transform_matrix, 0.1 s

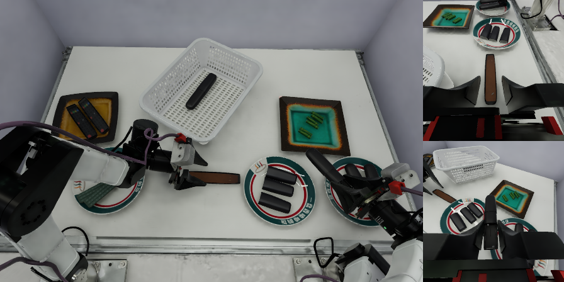R 197 -317 126, 87 44 -21, 46 -89 3, 32. L 253 19 49, -7 -96 -27, -100 8 0, 54. Camera 1 5 707, 47 -1 -88, -2 -100 1
right matrix: 0.174 0.459 0.871 0.197 0.123 -0.888 0.443 -0.317 0.977 0.030 -0.211 0.126; gripper: 0.032
left matrix: -0.019 -0.997 -0.074 0.253 -0.271 0.076 -0.959 0.019 0.962 0.002 -0.272 0.049; gripper: 0.054

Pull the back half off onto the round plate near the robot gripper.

right matrix: 0.178 0.371 0.911 0.184 0.074 -0.929 0.364 -0.335 0.981 0.002 -0.193 0.116; gripper: 0.020
left matrix: -0.021 -0.997 -0.072 0.254 -0.273 0.074 -0.959 0.019 0.962 0.000 -0.274 0.049; gripper: 0.055
